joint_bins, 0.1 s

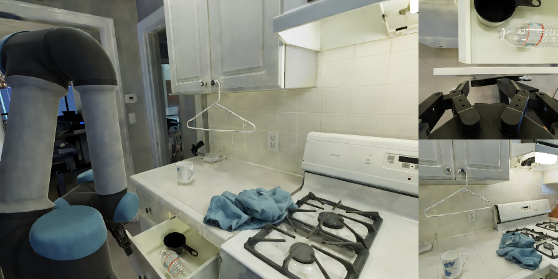R joints -147 -68 160 -186 -103 39, 183 212 -70, 19 -14 -97, -13 -98 12, 69. Camera -85 -446 443, 74 64 -21, 65 -76 -6

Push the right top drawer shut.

126 132 127 124 127 126 208
